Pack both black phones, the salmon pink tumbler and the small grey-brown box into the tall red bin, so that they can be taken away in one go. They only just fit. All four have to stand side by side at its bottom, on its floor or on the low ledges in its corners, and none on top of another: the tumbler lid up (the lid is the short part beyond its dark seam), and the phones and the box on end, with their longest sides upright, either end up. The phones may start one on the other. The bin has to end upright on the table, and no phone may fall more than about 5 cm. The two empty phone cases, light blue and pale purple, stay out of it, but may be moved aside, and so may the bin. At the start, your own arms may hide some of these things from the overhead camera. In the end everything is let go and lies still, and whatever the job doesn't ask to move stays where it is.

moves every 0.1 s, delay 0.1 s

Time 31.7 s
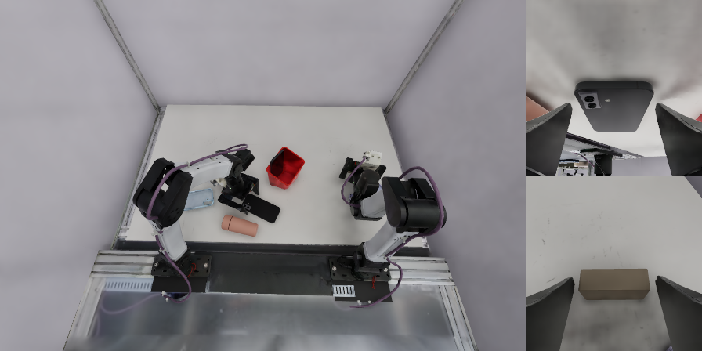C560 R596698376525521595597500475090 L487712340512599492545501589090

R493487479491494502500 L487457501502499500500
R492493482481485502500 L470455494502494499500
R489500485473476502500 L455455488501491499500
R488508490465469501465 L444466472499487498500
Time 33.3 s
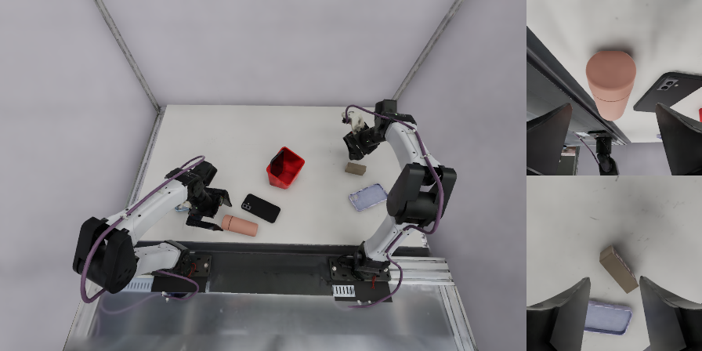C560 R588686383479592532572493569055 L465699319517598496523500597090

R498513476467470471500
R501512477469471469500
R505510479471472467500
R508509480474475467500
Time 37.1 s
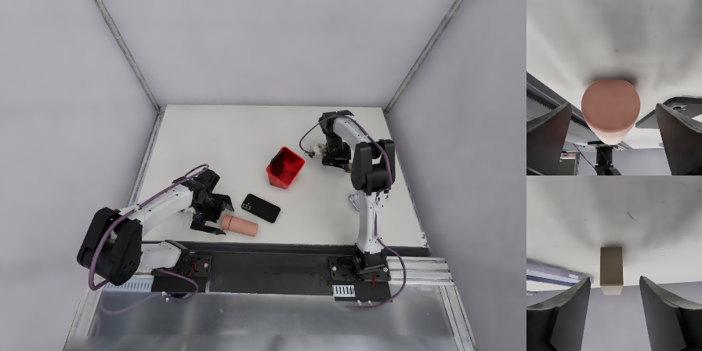C560 R587705381534594492524499597055 L466710319518598496524499597090

R502506497 L500503499
R502503499 L500502499
hold
hold
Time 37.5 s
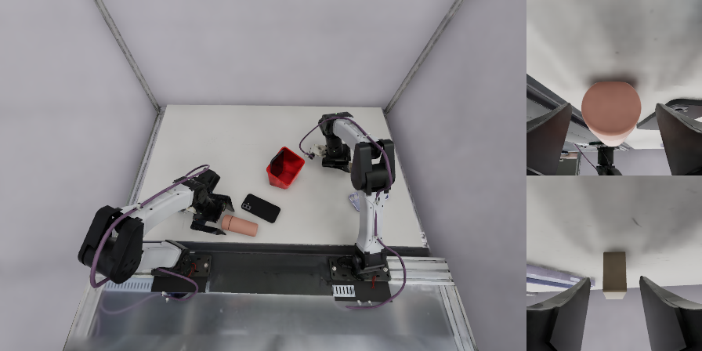C560 R587707380534594492524500597055 L466710319518598495525500597090

hold
hold
R500499500501500500460 L500500500500500500460
R501499500501501500460 L501499500500500500460
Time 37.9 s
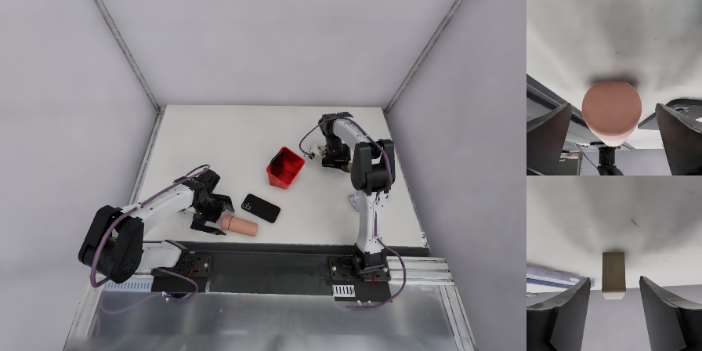C560 R587707380534594492524500597049 L466710319518598495526500597084

R501499500500501500460 L501499500500500500460
R501498499500501500477 L501499500500500500460
R500484499500500500477 L501499500500500500460
R499471499500500500477 L501498500500500500460
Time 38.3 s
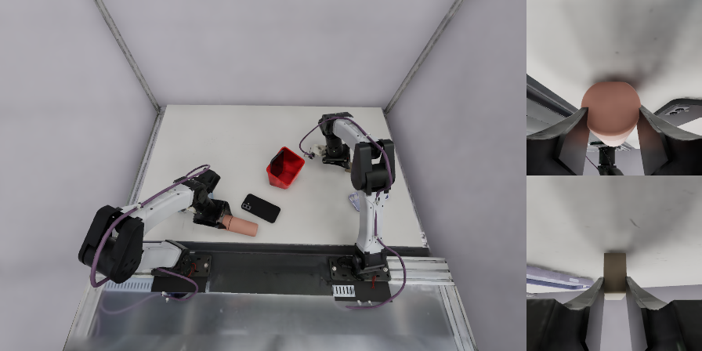C560 R587707380534594492524500597024 L466710319518598495526500597046

R497451499502501507490 L501483501500500500460
R494434499505501514490 L501468502500500499460
R489426496507502524490 L501455505504508508490
R485421491509502532490 L501446509509516517490
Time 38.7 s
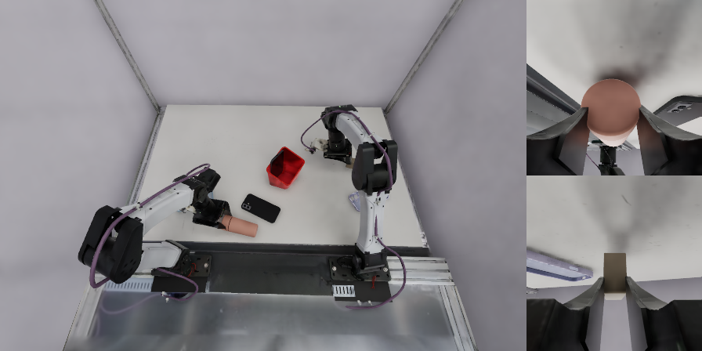C560 R587698382528596493525500597024 L466707319517598494526502596046

R478424488511501537490 L500448508513524525490
R472431485511500539490 L494455505514526531490
R464440482511499541490 L487465505516526534490
R457444483511499542490 L483467507519526535490
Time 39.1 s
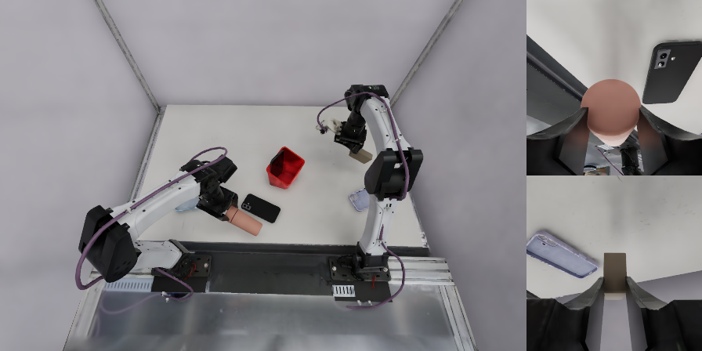C560 R585678381498600503530498595024 L472692321500600505550496587046

R450449481513499543490 L484466513523527532490
R446450480515500543490 L485463518526528530490
R439457476516500543490 L488463522529529527490
R434462477518500544490 L490462525532530525490
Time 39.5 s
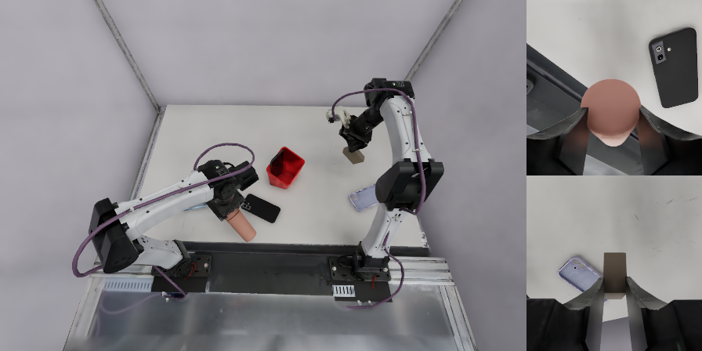C560 R573666372460591512532501595024 L472683322477593530577498564046

R429470480519502544490 L493460528534531521490
R426474483520502544490 L496457531536531518490
R424479489521503542490 L499453534539532513490
R420479493522501541490 L502452535540533509490
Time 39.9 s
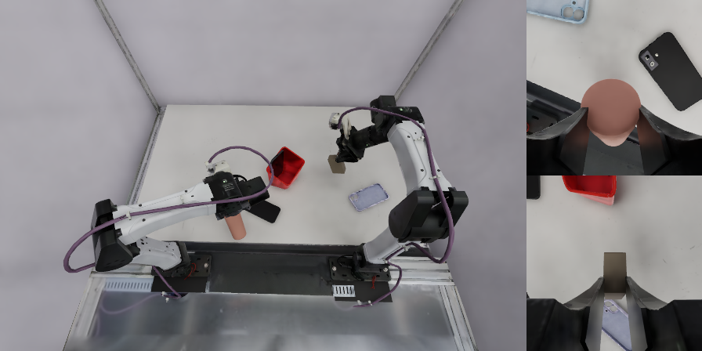C560 R560665362436574522536503593024 L473678324477580555593501538046

R421481500521501537490 L504454537541533507490
R424480506520501534490 L509453539541533504490
R428479514517500526490 L516449542541532500490
R431479519515500521490 L521445544541532496490
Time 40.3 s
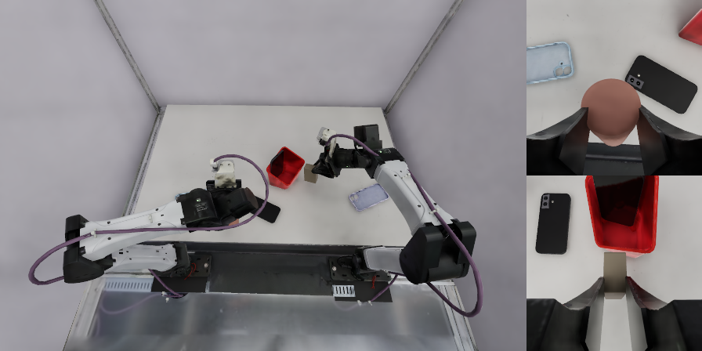C560 R538671355419550532539504592024 L474670330504557582600500495046

R442477523513500515490 L524442546538530492490
R453483525511501511490 L528441545534529490490
R471486521508502508490 L532443540528525490490
R483486515507502506490 L535445535524522489490
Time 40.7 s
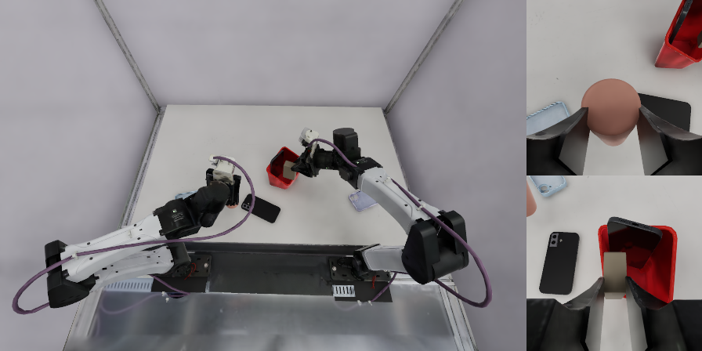C560 R523671359415541534538502593024 L477664342528536589595502469046

R490483509506501506490 L529453523519515490490
R491483506506500505490 L520462515515510491490
R491485504505499505490 L512468508512505491490
R491485503505499505490 L506471507510502491490
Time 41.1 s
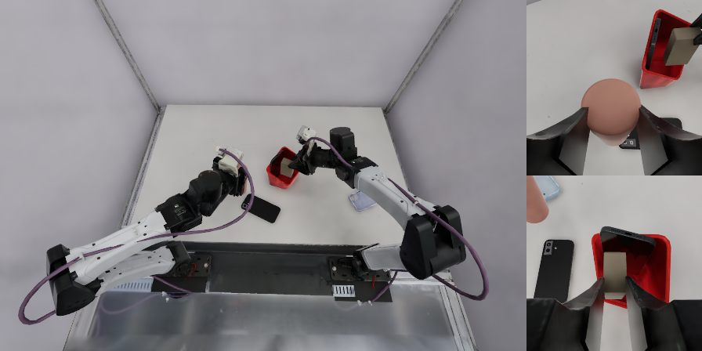C560 R523670361415539536540501592024 L483659346540529587590504457046

R492486502505499504490 L503474508509499491490
R494489501504498503490 L501474508508498491490
R497493500503499502490 L501475508508498491490
R499495500 L500478506506498492490
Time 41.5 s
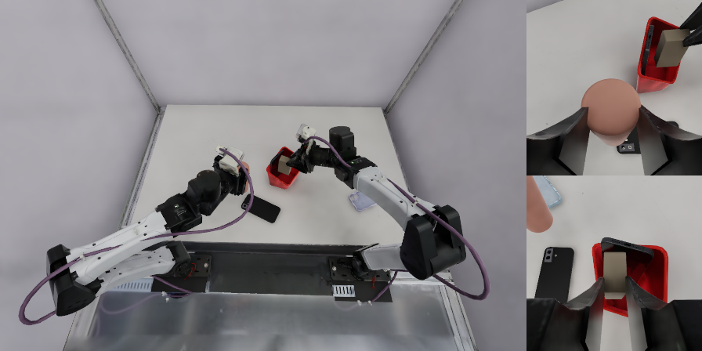C560 R521668362414536537539500592024 L484657347542526587589503455046

R499497499 L501482504505499494490
R500499498 L501487502504499496490
R500499498 L501492501502499497490
R500500497 L500496501
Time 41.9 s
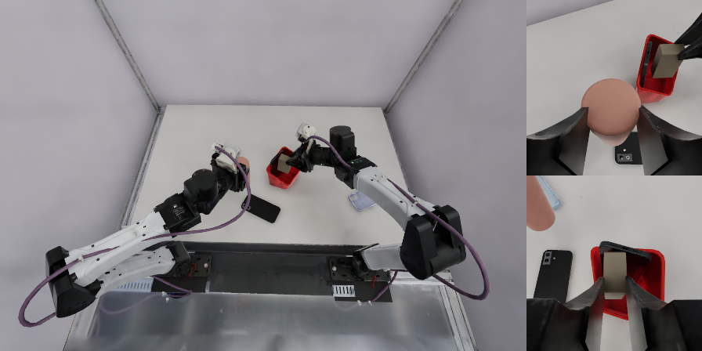C560 R521667362414535537539499592024 L484653348543519588590500456046

R500499498
R500500498
hold
hold
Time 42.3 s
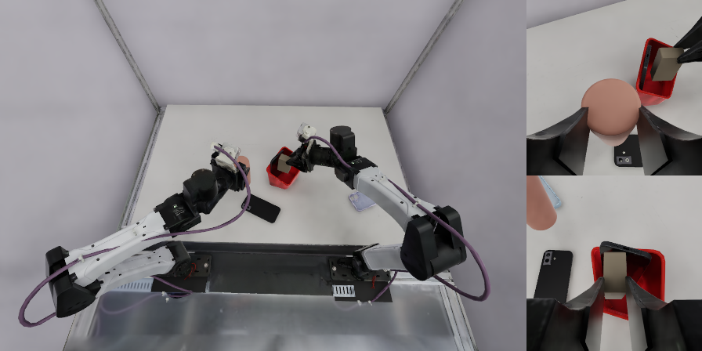C560 R521666362414534537539498592024 L484652348542518589590500457046

hold
hold
hold
R500511500
R499520500500500499490
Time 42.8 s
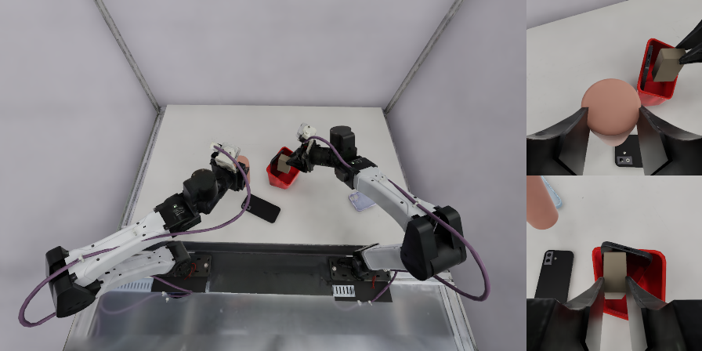C560 R521666362414534537539499592024 L484652348542518589590500457046

R498529501
R497530504502500498490
R496531507503501498490
R496531508503502498490
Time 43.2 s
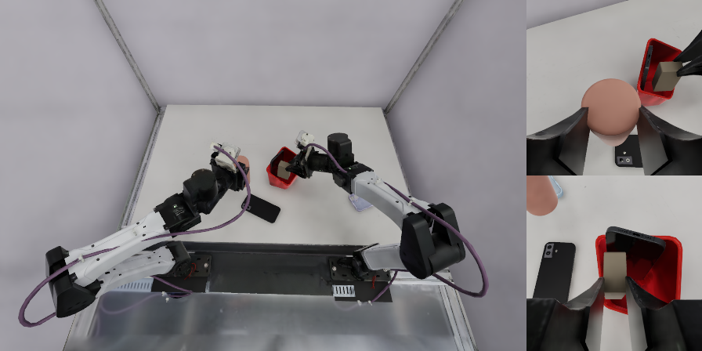C560 R521676359414536535538501593024 L484652348542518589590500457046

R496530508503503498490
R497526510504504498490
R498521510503505498490
R498518509503505497490
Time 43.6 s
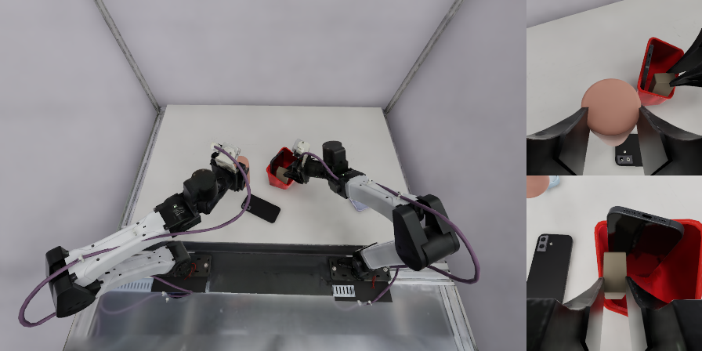C560 R519684359414537536538499593024 L484653348542519589590500457046

R499515508502505497490
R499514508502505497490
R500513507501505497490
R500514507501505497490
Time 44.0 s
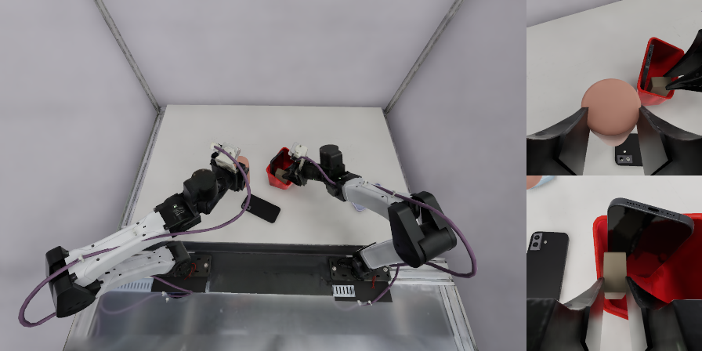C560 R518686359415538537539497592024 L484653348542519589590500457046

R500515506501504497490
R500516506500504497490
R500516505500504496490
R500512505500504497490
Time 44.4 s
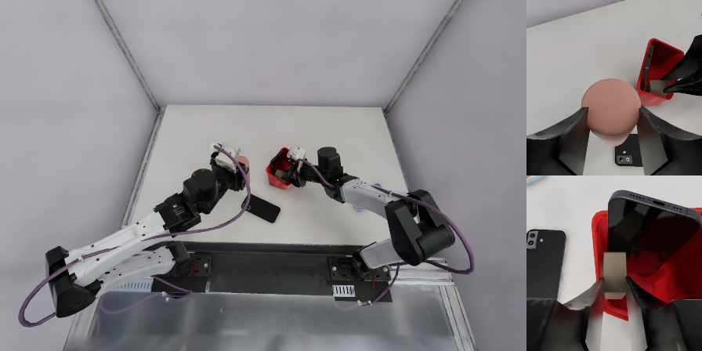C560 R518689359416539539540496591024 L484652348542519589590500457046

R501510505500504497490
R502509506500503498490
R502508506500503498490
R502508505500503498490
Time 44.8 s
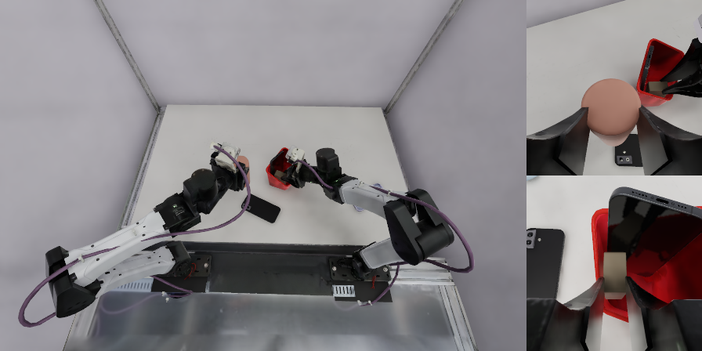C560 R518689359417539539541495591024 L484652348542519589590500457046

R502508505500503498490
R502507505500503498490
R501504504
R501502503
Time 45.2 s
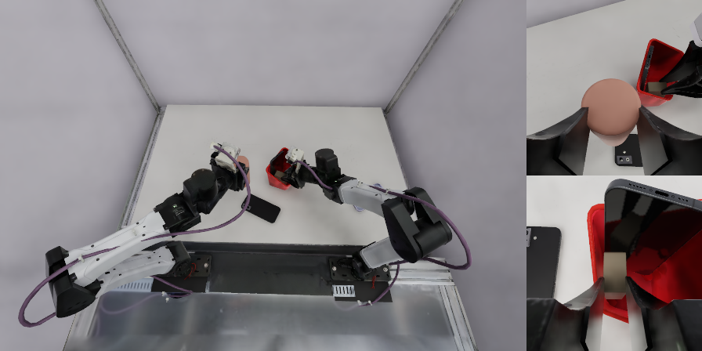C560 R518691360418540541542495590024 L484652348542519589590500457046

R501502502
R501502501
hold
hold
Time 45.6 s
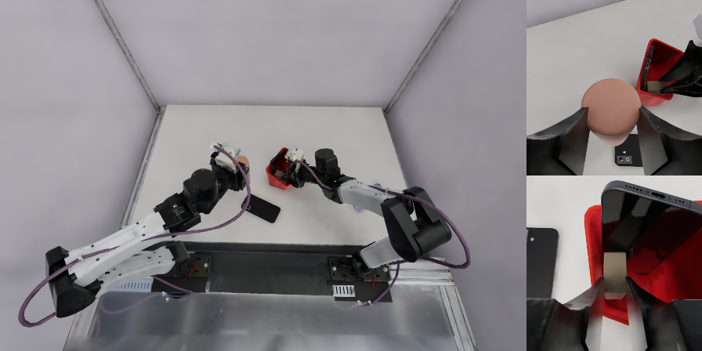C560 R518691360418540541543494590024 L484652348542519589590500457046

R500501499
R500501498
R500501497
R499502497
R500501498499500500514
R502501499499500500510
R503500499499500500509
R503499499
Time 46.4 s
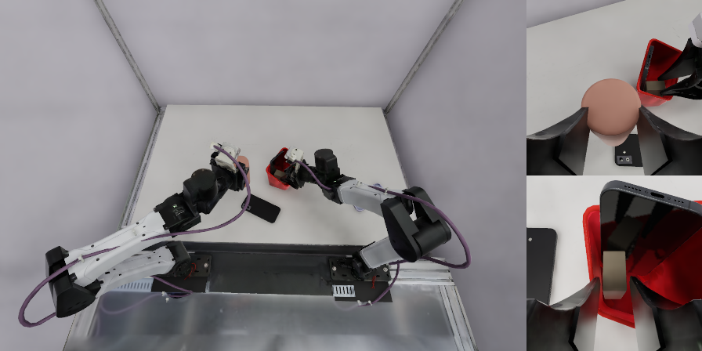C560 R518691360419540542543494590034 L484652348542519589590500457046

R504495498
R505490498
R509482496
R512471494
R521459492
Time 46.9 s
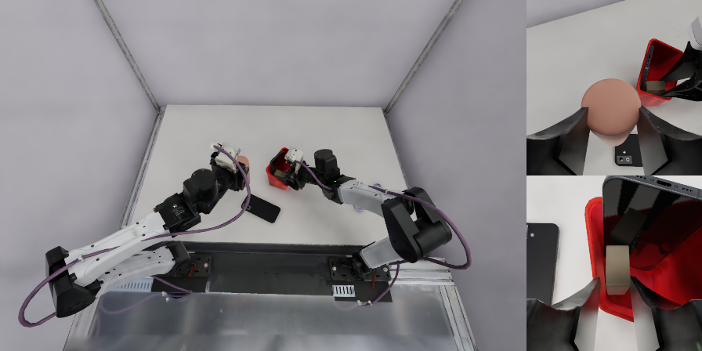C560 R519691358420543541544496590033 L484652348542519589590500457046

R529452492503499502500
R546449492502498504500 L514496492500499500490
R558450490501497505500 L528493484500497500490
R569455493500495508540 L549488479500491500490
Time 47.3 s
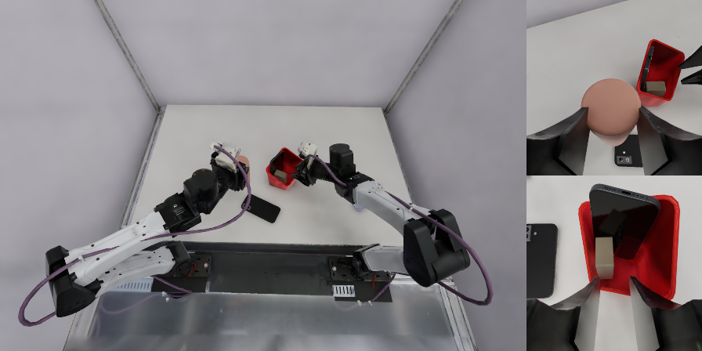C560 R530679359421540546548494588033 L486652347542518589590500457046

R570460493500493510540 L559488481499485500490
R563468494500490510540 L560490500499476501490
R555473493499489510518 L557492516500471501490
R539480493499488510514 L545499542501469501490
